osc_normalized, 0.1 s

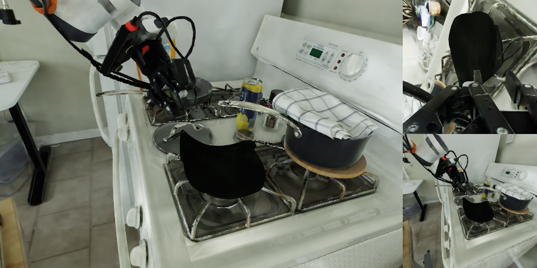R 495 33 125, 7 -78 -62, -20 59 -78, 35. Camera 229 -367 366, 54 65 -54, 79 -61 5

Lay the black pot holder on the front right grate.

[-0.004, 0.022, 0.053, 0.000, 0.000, 0.000, 0.23]
